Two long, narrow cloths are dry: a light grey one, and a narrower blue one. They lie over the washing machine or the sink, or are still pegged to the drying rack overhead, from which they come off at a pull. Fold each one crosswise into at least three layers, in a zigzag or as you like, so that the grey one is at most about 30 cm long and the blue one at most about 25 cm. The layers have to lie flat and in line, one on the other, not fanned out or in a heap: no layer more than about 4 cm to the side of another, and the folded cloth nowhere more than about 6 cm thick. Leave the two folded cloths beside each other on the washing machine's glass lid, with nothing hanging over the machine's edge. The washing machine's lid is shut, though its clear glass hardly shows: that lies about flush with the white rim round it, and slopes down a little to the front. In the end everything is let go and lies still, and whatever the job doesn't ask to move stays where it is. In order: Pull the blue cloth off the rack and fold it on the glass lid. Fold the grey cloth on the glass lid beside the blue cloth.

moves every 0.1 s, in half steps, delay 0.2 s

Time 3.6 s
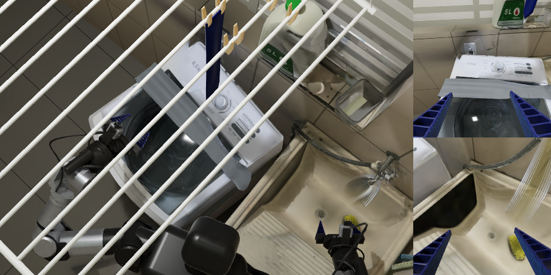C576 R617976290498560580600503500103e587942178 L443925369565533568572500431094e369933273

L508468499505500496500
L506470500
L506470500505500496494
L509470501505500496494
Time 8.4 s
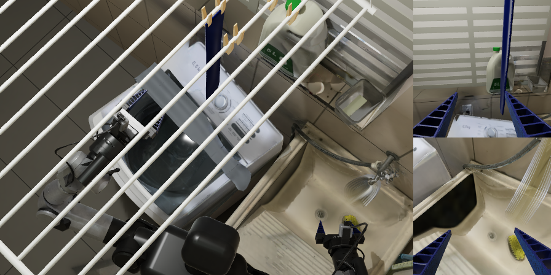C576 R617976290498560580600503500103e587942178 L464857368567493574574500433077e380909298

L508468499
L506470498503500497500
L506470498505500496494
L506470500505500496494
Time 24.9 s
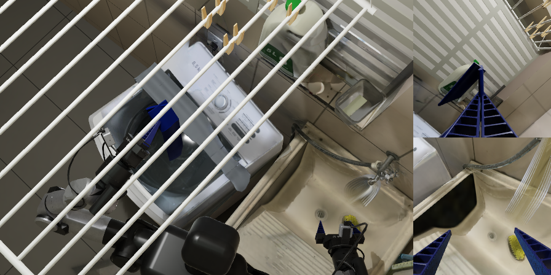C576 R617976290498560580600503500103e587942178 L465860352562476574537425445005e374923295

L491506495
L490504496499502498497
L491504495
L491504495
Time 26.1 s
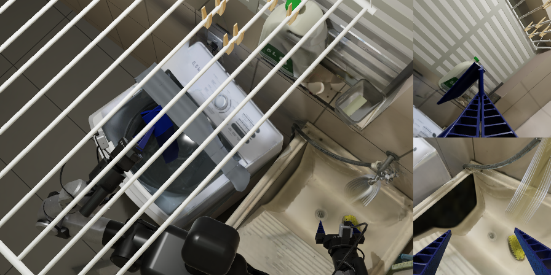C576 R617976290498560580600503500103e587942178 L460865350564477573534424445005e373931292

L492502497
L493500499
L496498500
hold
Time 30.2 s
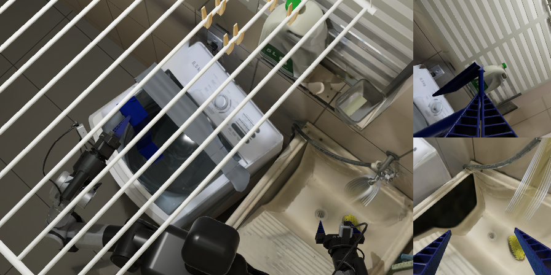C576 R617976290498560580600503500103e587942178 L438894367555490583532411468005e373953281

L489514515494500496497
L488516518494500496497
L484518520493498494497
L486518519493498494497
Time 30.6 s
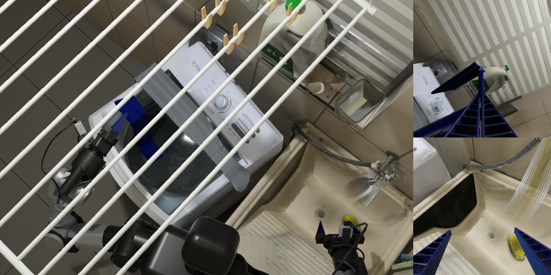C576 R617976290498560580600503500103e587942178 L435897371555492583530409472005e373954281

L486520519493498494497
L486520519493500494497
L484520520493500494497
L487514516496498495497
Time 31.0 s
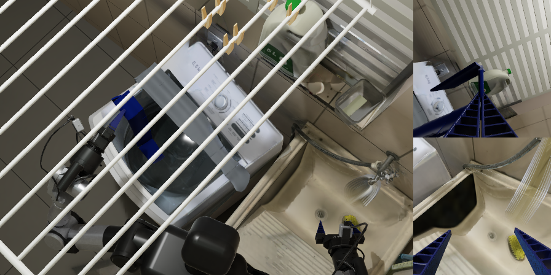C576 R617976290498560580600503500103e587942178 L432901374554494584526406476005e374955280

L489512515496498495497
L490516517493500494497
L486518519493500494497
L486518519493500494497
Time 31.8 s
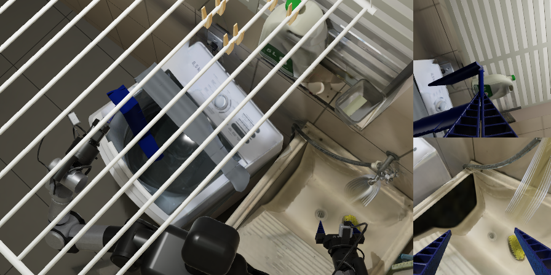C576 R617976290498560580600503500103e587942178 L427907382552497585519403485005e374957281

L489514515494500496497
L488516518494500496497
L488518518493500494497
L486516519493498494497
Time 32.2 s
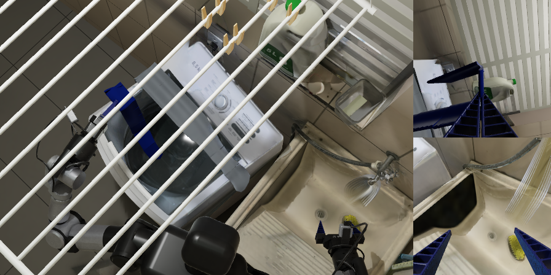C576 R617976290498560580600503500103e587942178 L424911385552499586516402489005e375957281

L486516519495498493497
L486516519495500493497
L488518518493500494497
L489514515494498496497
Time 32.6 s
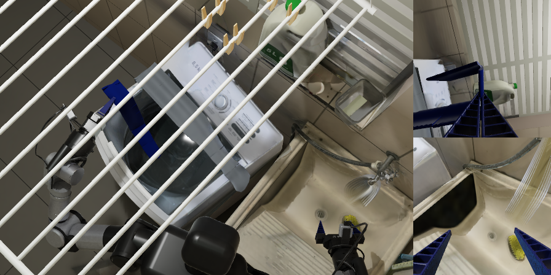C576 R617976290498560580600503500103e587942178 L421914389551500586512401493005e375957282

L491514515
L488514518
L487516521
L487516521
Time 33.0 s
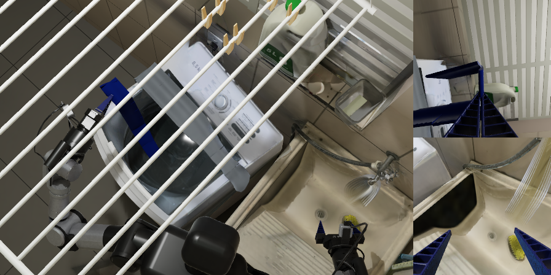C576 R617976290498560580600503500103e587942178 L419917392550502586510401496005e375958283

L486516519
L486516519
L484516520
L489514515
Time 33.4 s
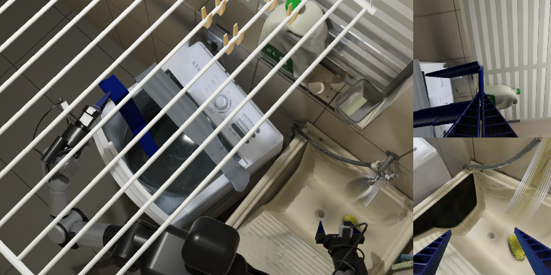C576 R617976290498560580600503500103e587942178 L416921396550502587510401496005e376959285

L489514515
L488516518
L486518519
L486518519
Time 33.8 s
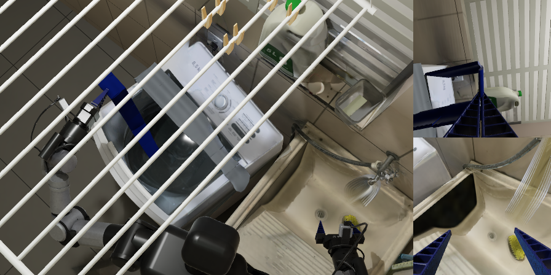C576 R617976290498560580600503500103e587942178 L413923400550501587510401496005e377960287

L486518519
L486518519
L486516519
L489514515
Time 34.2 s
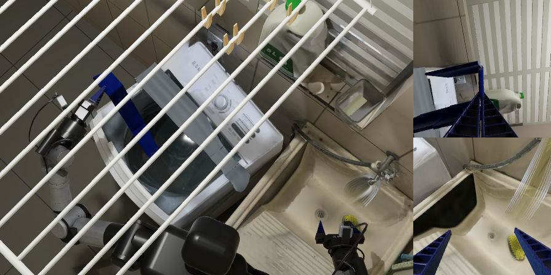C576 R617976290498560580600503500103e587942178 L410927404550501587510401496005e378961289

L489514515
L490514517
L488516518
L488516518
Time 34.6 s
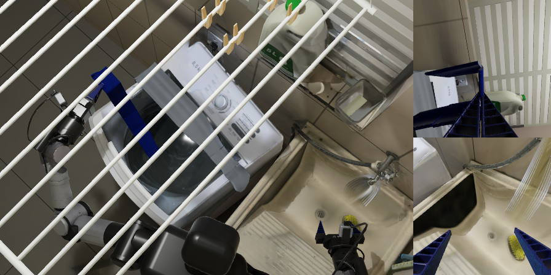C576 R617976290498560580600503500103e587942178 L408930407550501587510401496005e379961292

L486516519501502502497
L486516519
L487516521
L489512515
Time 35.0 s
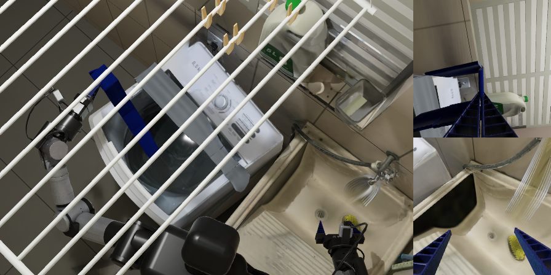C576 R617976290498560580600503500103e587942178 L405934411551501586511401495005e381962295

L489512515
L488514518
L488516518
L488514518
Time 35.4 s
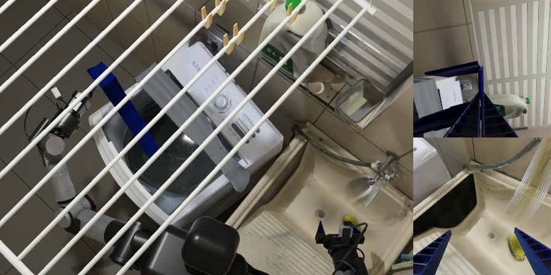C576 R617976290498560580600503500103e587942178 L402937415551501586511401495004e382961299

L486514519
L486516519502500499497
L486516519
L489514515
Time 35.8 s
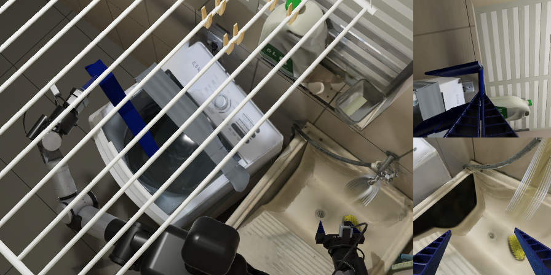C576 R617976290498560580600503500103e587942178 L399940419550501586511401494004e384961302

L491514515
L491516515497500499497
L491522515494500496497
L490522513496500495497
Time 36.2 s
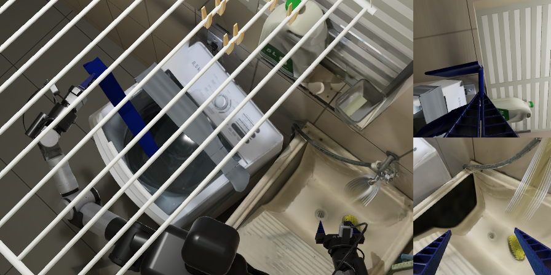C576 R617976290498560580600503500103e587942178 L397944422550501586510401495004e386960306

L493516509
L505504496494500496497
L515498483491500493497
L518498475491500493497
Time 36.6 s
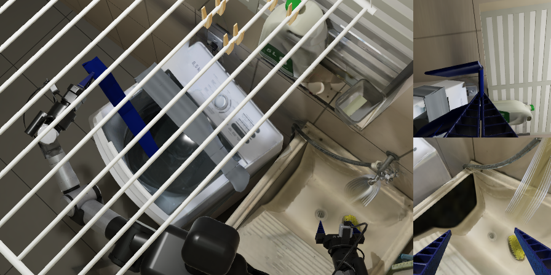C576 R617976290498560580600503500103e587942178 L396947423550503586507400499004e386960306

L518500475491500493497
L518498475492500492497
L515498479493500494497
L515500479493500494497
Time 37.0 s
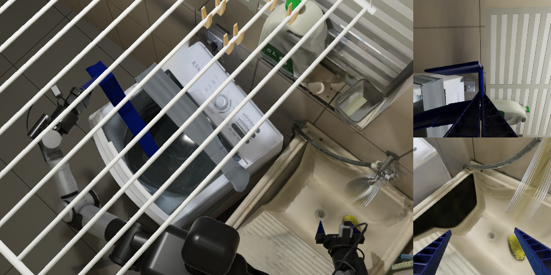C576 R617976290498560580600503500103e587942178 L400946419550505586500400506004e384962301

L517496478492498492497
L518498475491498493497e482496467
L516498476491500495497e483492470
L517500478491502495497
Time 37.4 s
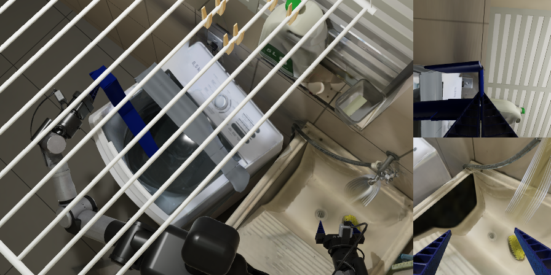C576 R617976290498560580600503500103e587942178 L403946414550508586494401512004e382963296

L514498481493500494497
L511496485496500495497
L512498486497500497497
L510498487496500495497
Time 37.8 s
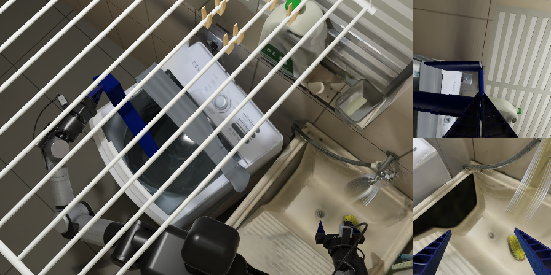C576 R617976290498560580600503500103e587942178 L406946411551510586490402518004e380962292

L510498487496500495497
L508500488497500497497
L508500488497500497497
L507498491
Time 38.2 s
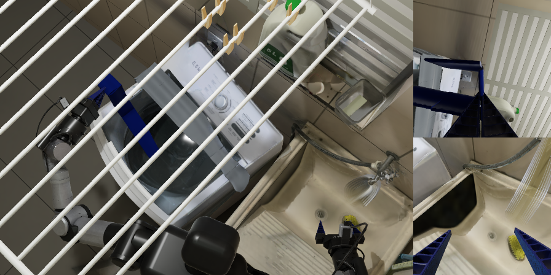C576 R617976290498560580600503500103e587942178 L408946408551511585487403521004e379962289

L505498491497500499497
L505498491497500497497
L505498491497500497497
L505498491
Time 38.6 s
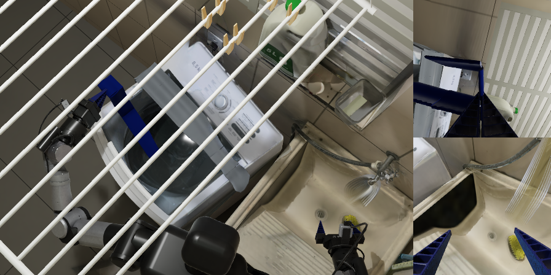C576 R617976290498560580600503500103e587942178 L409946406551512585485404523004e378962287

L505498491497498499497
L506500493497498497497
L508500492497500497497
L507498491
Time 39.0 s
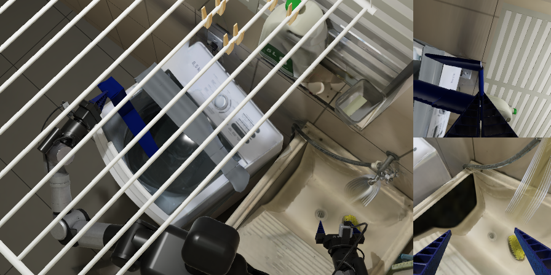C576 R617976290498560580600503500103e587942178 L410946405551513585483405525004e377962286

L507498491497500499497
L506498493
L503498497
hold
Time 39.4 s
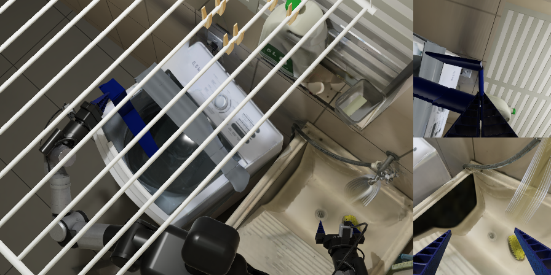C576 R617976290498560580600503500103e587942178 L411946403551514585481406527004e377961284

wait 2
L507504491494502496497
L514508481491504493497
L519512477489506494497
L519512477488506492497
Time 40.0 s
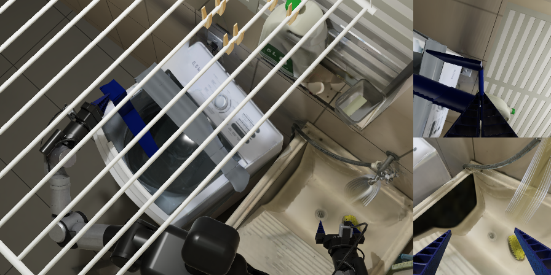C576 R617976290498560580600503500103e587942178 L412946402552516584479407531004e376961283

L519512479488506492497
L513510486491506495497
L513510484491506495497
L514512481489504494497
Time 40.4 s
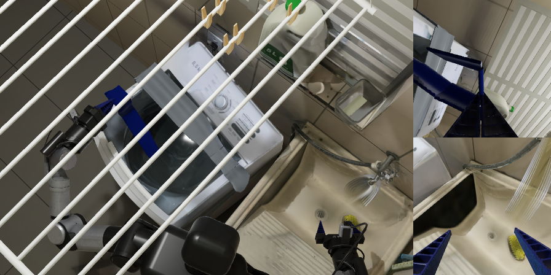C576 R617976290498560580600503500103e587942178 L416948398557519580476411538004e376960281

L519512477489504494497
L520512476489506494497
L519512477488506492497
L512510486491504495497
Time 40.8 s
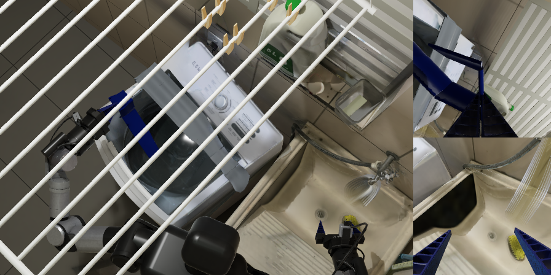C576 R617976290498560580600503500103e587942178 L419950394560523577473415546004e375959280

L512512486495502498497
L516516482
L517518480496502500497
L517518480495502498497
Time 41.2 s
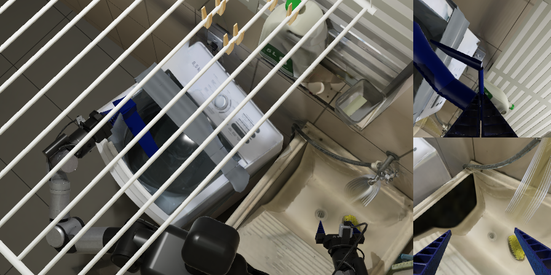C576 R617976290498560580600503500103e587942178 L422952391562524575472418550004e375960278

L517516480
L518518481495500498497
L514512487
L512514486
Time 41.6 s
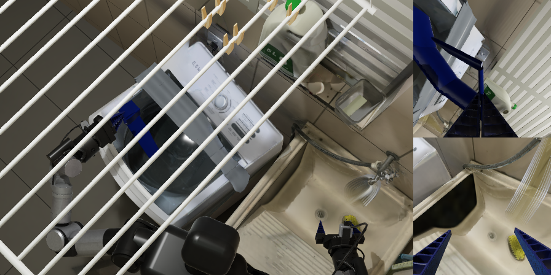C576 R617976290498560580600503500103e587942178 L425955387563526574471420553004e375961275

L515516483
L518520481497502499497
L518518481496502500497
L518518481
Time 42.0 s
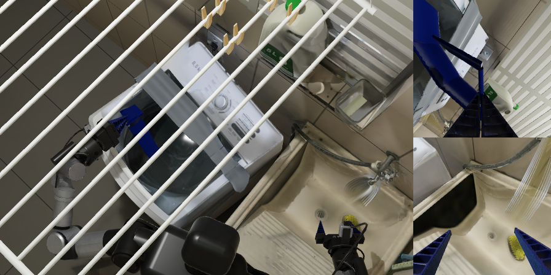C576 R617976290498560580600503500103e587942178 L428958384563526573471421554004e376962272

L518518481497500499497
L515516483
L513516484
L514518481503500503497
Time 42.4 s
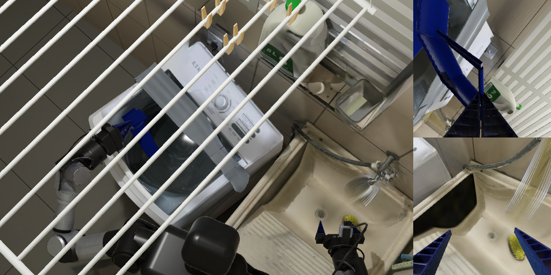C576 R617976290498560580600503500103e587942178 L431961380563528572471422555004e376963268

L514520481
L516520480503500503497
L516520480506500504497
L511514485
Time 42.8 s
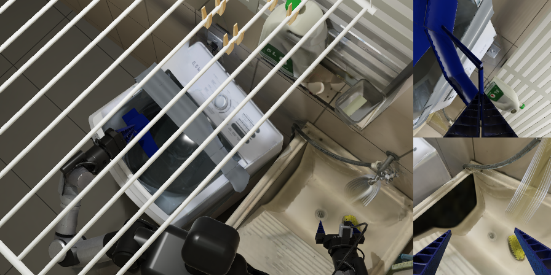C576 R617976290498560580600503500103e587942178 L434965377562527573472420553005e378965264

L507514486507502506497e506506482
L508518484515502509497e513514475
L510522478515502509497
L509520481514502507497
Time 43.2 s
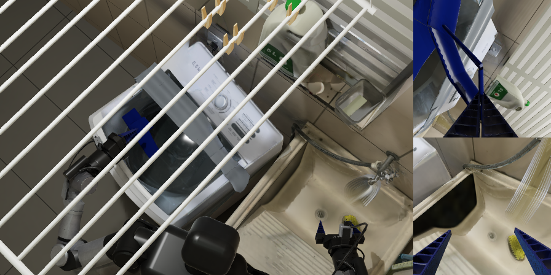C576 R617976290498560580600503500103e587942178 L436968374562524575476415547005e380968260

L507518482515502509497
L509520481516502508497
L511520480517502510497
L510520483515502509497
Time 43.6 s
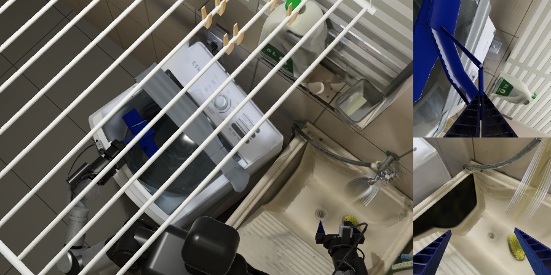C576 R617976290498560580600503500103e587942178 L437972370561520577483409537005e385973254

L512520482509504511497
L512522482503504512497
L511524480502504514497
L511524480503506516497
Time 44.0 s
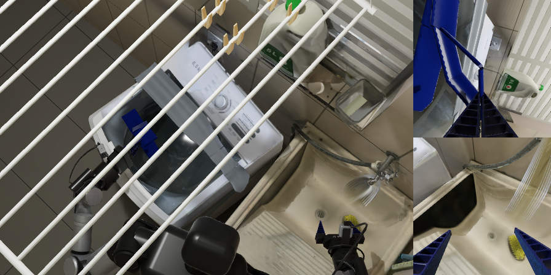C576 R617976290498560580600503500103e587942178 L439976367561519577492405530005e389976250

L512522482502504514497
L511520485501504513497
L511520489500504511497
L509520490500504511497
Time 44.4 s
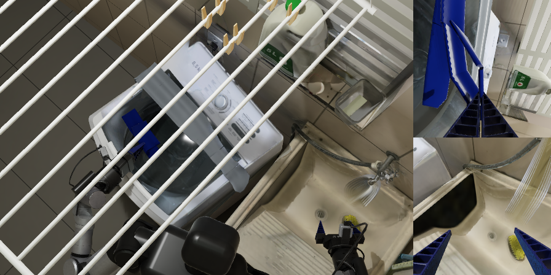C576 R617976290498560580600503500103e587942178 L441980363561524576503404528005e389975248

L511518489500504511497
L510516492500504511497
L508514492499502509497
L506512493499502507497
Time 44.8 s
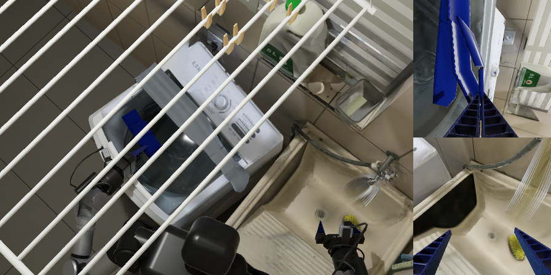C576 R617976290498560580600503500103e587942178 L442984362560529575511405528005e388974247

L507512495498502505497
L507512497500502504497
L507510497500502504497
L506508500498502505497
